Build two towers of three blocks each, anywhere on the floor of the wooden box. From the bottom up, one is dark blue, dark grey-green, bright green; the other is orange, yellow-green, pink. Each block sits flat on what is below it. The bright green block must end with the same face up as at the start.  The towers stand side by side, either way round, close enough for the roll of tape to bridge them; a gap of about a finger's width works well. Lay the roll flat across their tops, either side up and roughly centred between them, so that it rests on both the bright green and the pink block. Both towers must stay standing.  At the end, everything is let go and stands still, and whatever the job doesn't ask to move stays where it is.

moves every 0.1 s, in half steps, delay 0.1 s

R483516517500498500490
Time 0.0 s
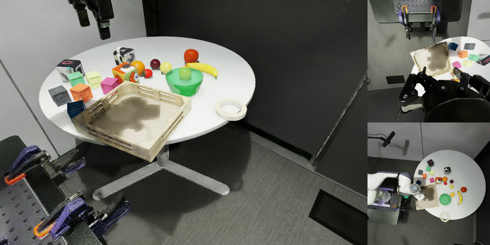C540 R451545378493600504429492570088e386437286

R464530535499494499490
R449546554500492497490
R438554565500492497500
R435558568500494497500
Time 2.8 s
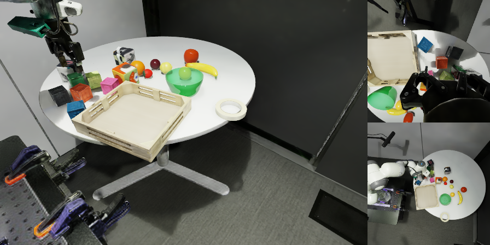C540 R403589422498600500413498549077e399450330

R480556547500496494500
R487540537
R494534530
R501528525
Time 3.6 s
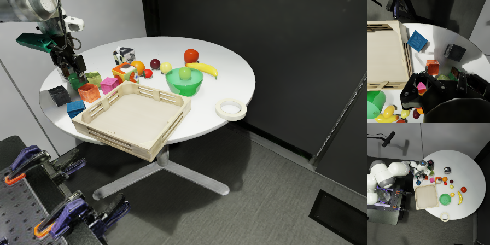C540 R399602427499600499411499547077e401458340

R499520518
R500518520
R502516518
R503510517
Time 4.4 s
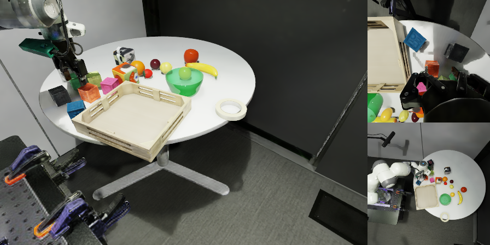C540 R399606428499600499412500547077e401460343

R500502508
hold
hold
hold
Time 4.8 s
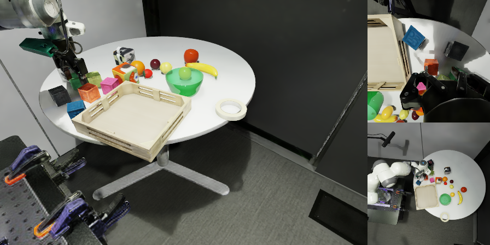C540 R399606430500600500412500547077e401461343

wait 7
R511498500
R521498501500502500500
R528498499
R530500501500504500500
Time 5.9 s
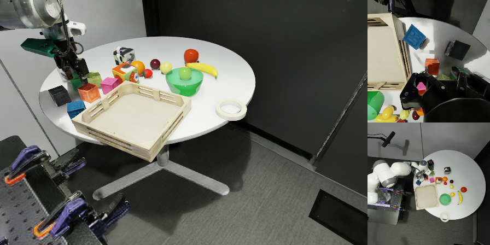C540 R400606430501600500412501548077e401461344

R527500501
R524500501
R521502501500502503500
R521502501
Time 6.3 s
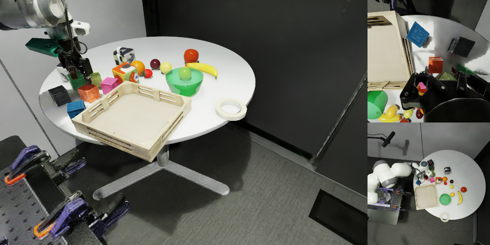C540 R404606430501600500413501550077e402461343

R516502501
R510502501
R504504501
hold
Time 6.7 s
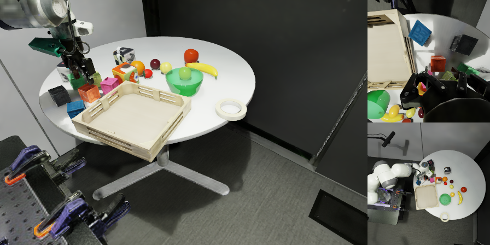C540 R406605430501600500414501551077e403461343

hold
hold
hold
R494498500
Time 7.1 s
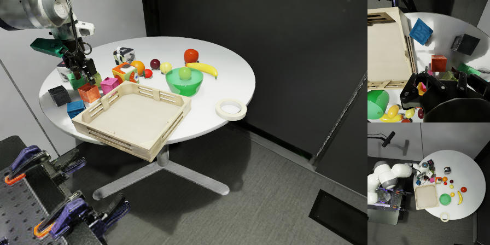C540 R407606430501600500413501550077e403461344

R493498499
R494498497
R497498497
hold
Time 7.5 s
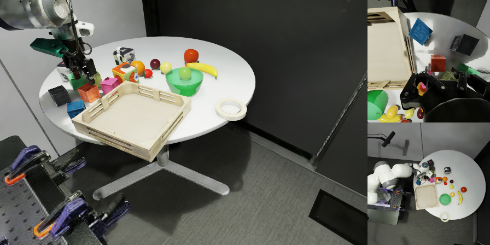C540 R406606430500600500413500550077e404461344

hold
hold
R500516500
R500530503499498499500
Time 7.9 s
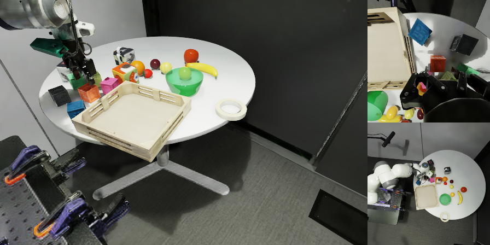C540 R406606430500600500413500550077e404462344

R502532504
R502538507
R503536511
R506534511
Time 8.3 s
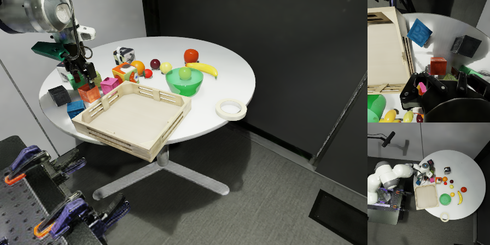C540 R406610429499600499413500550077e404463345

R506530511
R506526508
R506524506504498496500
R506524506503496494500
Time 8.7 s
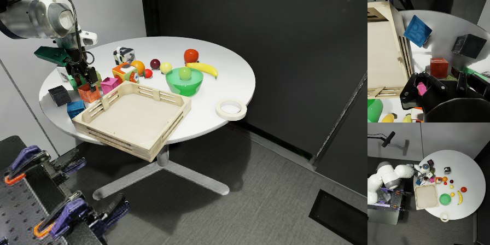C540 R406614430498600499414499550077e405466348

R506524503503496494500
R506518503503496494500
R506512506503496494500
R507508507503496494500
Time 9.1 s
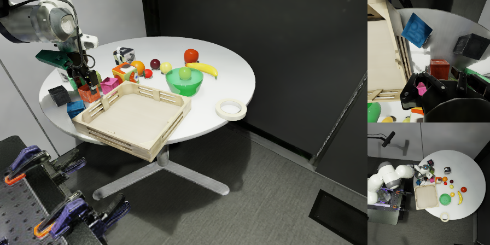C540 R405616429498600499414498550077e405467349

R507504507503496494500
R507504507503498494500
R507504507503498494500
R506504506503498494500
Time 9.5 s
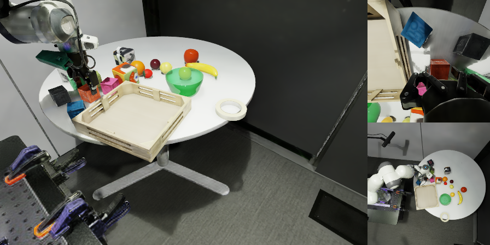C540 R406616430498600500413498550077e405467349

R503504503
R501504501
hold
hold
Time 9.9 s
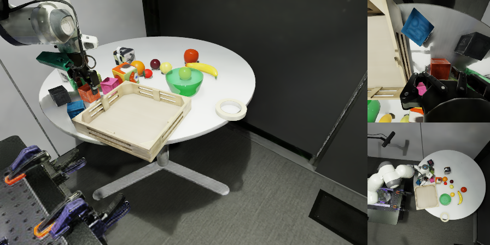C540 R406617430500600500412500548077e404468349

hold
hold
hold
hold
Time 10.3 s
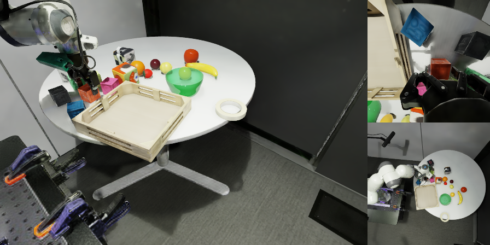C540 R406617430500600500413500549077e404468349

R500498500499500501460
R500498500499500501460
R500500500499500501460
R500500497497500500460
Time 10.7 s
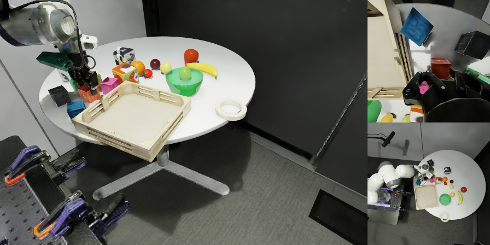C540 R406617430500600501413500549054e404468349

R500500497497500500460
R498502496497500500460
R498502496499500501460
hold
